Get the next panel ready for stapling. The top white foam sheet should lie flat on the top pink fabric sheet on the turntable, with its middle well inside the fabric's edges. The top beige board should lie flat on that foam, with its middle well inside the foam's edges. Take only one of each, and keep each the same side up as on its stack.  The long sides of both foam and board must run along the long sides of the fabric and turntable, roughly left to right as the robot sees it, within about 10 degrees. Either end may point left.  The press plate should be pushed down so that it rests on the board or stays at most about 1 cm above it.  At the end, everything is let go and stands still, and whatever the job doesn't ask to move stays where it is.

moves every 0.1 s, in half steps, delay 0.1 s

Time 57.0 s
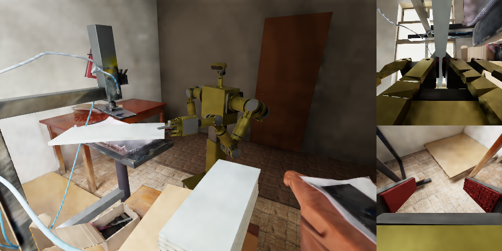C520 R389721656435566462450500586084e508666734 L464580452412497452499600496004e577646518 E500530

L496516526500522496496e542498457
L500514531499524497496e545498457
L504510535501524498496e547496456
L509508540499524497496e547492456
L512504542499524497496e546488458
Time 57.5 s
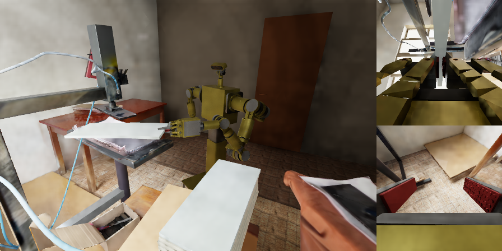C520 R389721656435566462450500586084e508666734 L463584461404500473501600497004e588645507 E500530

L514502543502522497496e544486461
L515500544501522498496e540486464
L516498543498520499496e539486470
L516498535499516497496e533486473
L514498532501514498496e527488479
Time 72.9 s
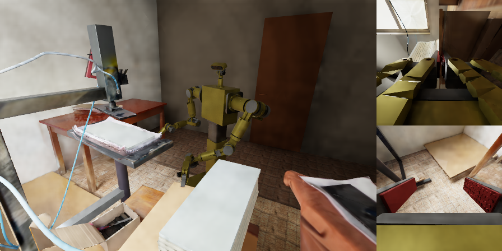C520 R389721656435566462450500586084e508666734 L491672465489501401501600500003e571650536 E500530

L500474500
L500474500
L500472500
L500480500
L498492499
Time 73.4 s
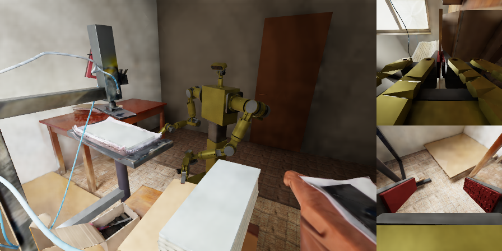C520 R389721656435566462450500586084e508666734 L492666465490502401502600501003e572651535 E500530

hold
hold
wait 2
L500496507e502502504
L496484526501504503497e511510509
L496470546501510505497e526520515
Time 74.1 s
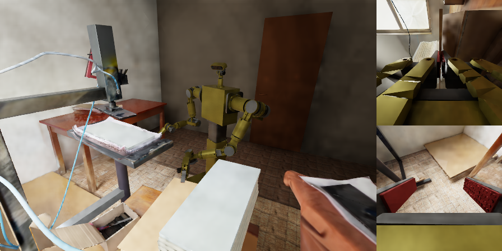C520 R389721656435566462450500586084e508666734 L491664466489501401501600501003e573651535 E500530

L504456560500512507497e536528522
L518444564502510508497e542530527
L533438557503508511497e545530529
L546438544503506511497e546528528
L554446530504502509497e541524525
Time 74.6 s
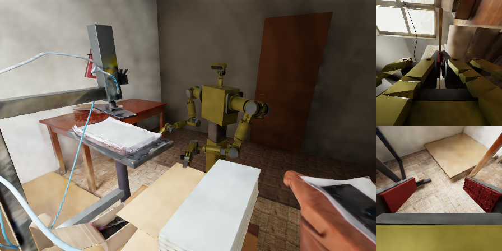C520 R389721656435566462450500586084e508666734 L495649481480501402493600502003e582658541 E500530

L550458518504498509497e532516521
L532476510e520510514
L511492504e509504505
hold
hold
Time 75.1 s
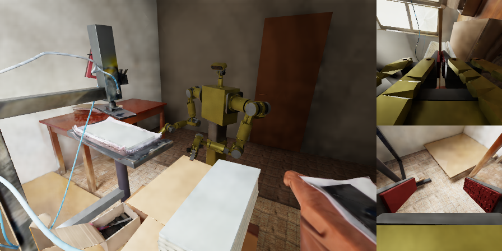C520 R389721656435566462450500586084e508666734 L504641485481501402489599504003e588661545 E500530

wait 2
L494494490e497498493
L481476461502502497497e485492479
L464448427504504493497e469480463
L453418400507504492497e451468450
L444382383507508497497e439454438
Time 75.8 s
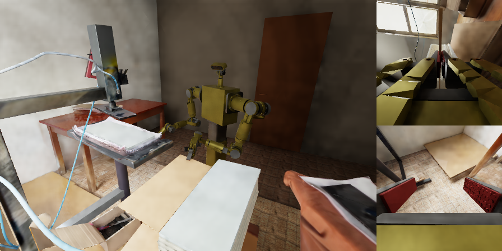C520 R389721656435566462450500586084e508666734 L498634474478505403494600507003e583658539 E500530

L448348380503514502497e439444431
L457316386498518503497e439434431
L469288400494520510497e440426434
L488276418489520514497e446422438
L508280440484518516497e456428448
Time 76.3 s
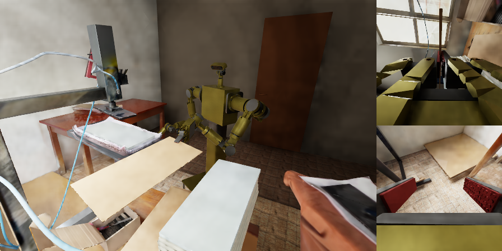C520 R389721656435566462450500586084e508666734 L485588445462504408494600507003e568642523 E500530

L522304459483516518497e468436460
L528346477485512514497e478450471
L521410489490506508497e487470483
L509466496e495488492
L503494499
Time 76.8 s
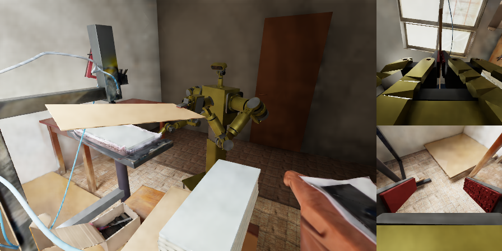C520 R389721656435566462450500586084e508666734 L489549437452488413483598496003e561629514 E500530

hold
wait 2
L498502499e500500500
L491508499501502498497e504502498
L483516497500508496497e507504492
L477524496502512492497e513506489
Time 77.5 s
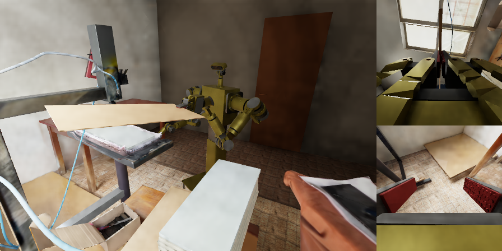C520 R389721656435566462450500586084e508666734 L488549436450489414484599496003e562629513 E500530

L473532495503512490497e515504486
L467536497503516490497e520508482
L462544501504520489497e526510480
L460546504503522488497e528510480
L461548507503522488497e532510477
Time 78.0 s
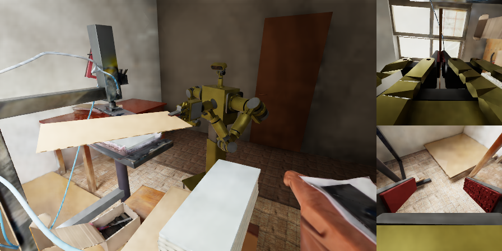C520 R389721656435566462450500586084e508666734 L479559436437497423493600501003e567631508 E500530

L461552511504524489497e533510476
L464548518502528489497e536510475
L466548526502530489497e540510472
L472546532503528490497e540506472
L476542537504530493497e541504474
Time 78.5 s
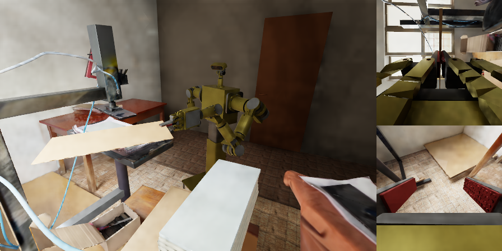C520 R389721656435566462450500586084e508666734 L468573442419507442505600504003e576633502 E500530

L480536542503530495497e543504475
L485532549503530495497e541502473
L492524553502530497497e543500475
L497520556502530497497e542498476
L500514558503530499497e541498478
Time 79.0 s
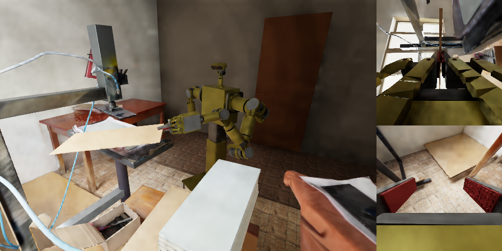C520 R389721657435566462450500586084e508666734 L463581456406512469511599504003e588634495 E500530

L505508559503528502497e542498481
L510506557502526501497e540496480
L515500558502524501497e537494480
L516496556503522502497e535494484
L517494550502520504497e532494486
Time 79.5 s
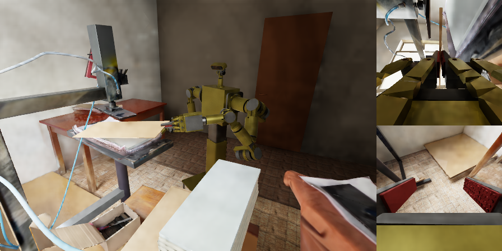C520 R389721657435566462450500586084e508666734 L465582473401511495511599504003e598632489 E500530

L517492545502518504497e529494490
L516494540503516502497e525494489
L514494534503514502497e521494492
L512492526502510504497e517496494
L509494517501506503497e512498496
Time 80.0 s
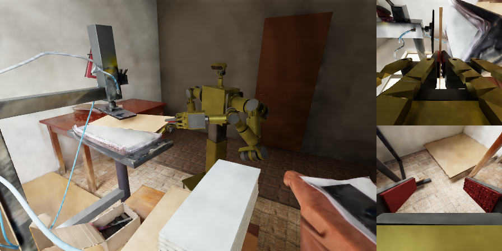C520 R389721657435566462450500586084e508666734 L470579484401507511508600505003e605631486 E500530

L504500509e505498499
L502500504e501500498
hold
hold
hold
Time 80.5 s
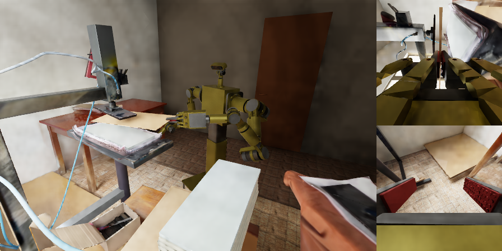C520 R389721657435566462450500586084e508666734 L471579486401507513507600505003e606630486 E500530

hold
L490504501500504500497e494498499
L467512508500508500497e482492499
L439520512499512502497e467488497
L419526519498518503497e453482497
L407532519500518504497e445476498
L404530517500514504497e443472498
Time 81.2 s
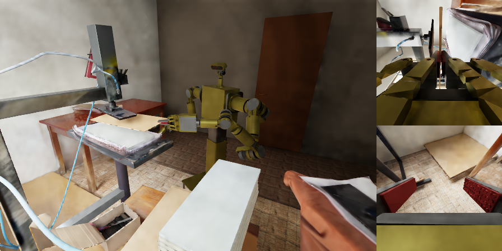C520 R389721656435566462450500586084e508666734 L457583489403504523505600502003e599627485 E500530

L408530510500510504497e444468499
L420528506500506504497e452470499
L439520501498502503497e462476501
L463512499e477484500
L487506499e491494499
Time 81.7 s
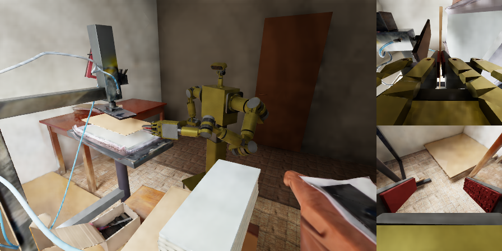C520 R389721656435566462450500586084e508666734 L436591491405501530501600500003e587620485 E500530

hold
hold
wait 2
L500512500497500498497
L500526500496500495497
L498530499495500492497
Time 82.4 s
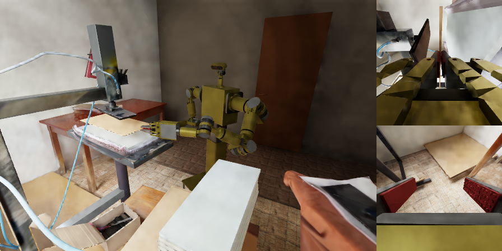C520 R389721656435566462450500586084e508666734 L435592491405502530502600499003e586619485 E500530

L498528499495498492497
L498528499494498494497
L500518500
L503506499500500488516
L503504499501500479516
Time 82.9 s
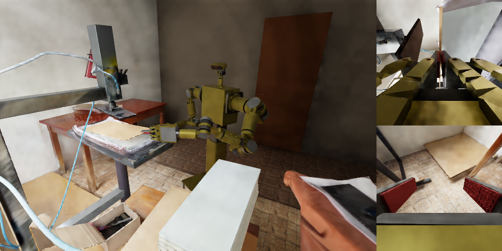C520 R389721656435566462450500586084e508666734 L434598491405510529509600496003e586617484 E500530

L505504496492500474519
L504508498490500471509
L505508496490500471510
L505508499488500469507
L513502494493500484505
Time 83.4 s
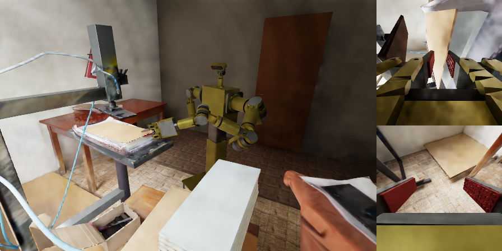C520 R389721656435566462450500586084e508666734 L436601491411536528535593490025e583602479 E500530

L523492493
L527502490
L524502491e514516497
L521500492e510518499
L520500493
